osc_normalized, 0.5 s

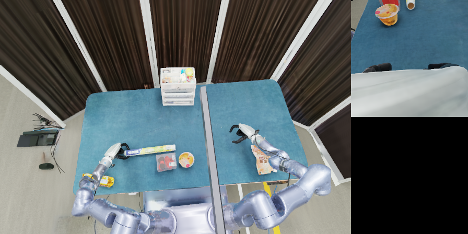R 409 -297 114, -7 78 -63, 99 -1 -12, 59, tips -4 87 124, -14 135 140, -22 84 85, -38 77 76, -54 79 68. L 397 321 22, -4 -81 -59, 99 3 -12, 36, tips -6 90 117, 8 121 141, 19 82 84, 32 76 70, 49 80 63. Camera -8 56 1256, 45 -3 -89, -9 -100 -1

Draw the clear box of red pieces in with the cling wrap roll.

[0.000, 0.000, 0.000, 0.000, 0.000, 0.000, -0.24, 0.000, 0.000, 0.000, 0.000, 0.000, 0.000, 0.000, 0.000, 0.000, 0.000, 0.000, 0.000, 0.000, 0.000, 0.000, -0.005, 0.003, -0.002, -0.010, -0.001, -0.011, -0.26, 0.003, -0.031, 0.045, -0.007, 0.063, 0.012, 0.000, 0.000, 0.000, 0.000, 0.000, 0.000, 0.000, 0.000, 0.000]
